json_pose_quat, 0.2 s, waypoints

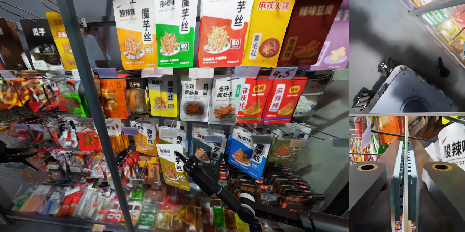R 533 -28 117, 54 73 42, 83 -54 -13, 3. L 344 490 197, 29 -1 -96, 60 -78 19, 84. Base. Camera 93 -1 502, 93 0 -38, -1 -100 -1
{"right": {"position": [0.533, -0.028, 0.117], "rotation": [0.431, -0.497, -0.206, -0.724], "gripper": 0.003}, "left": {"position": [0.344, 0.490, 0.197], "rotation": [0.054, 0.932, 0.330, 0.137], "gripper": 0.084}, "base": [0.000, 0.000, 0.000]}

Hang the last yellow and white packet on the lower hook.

{"right": {"position": [0.557, -0.031, 0.123], "rotation": [0.429, -0.498, -0.201, -0.726], "gripper": 0.001}, "left": {"position": [0.343, 0.491, 0.197]}}
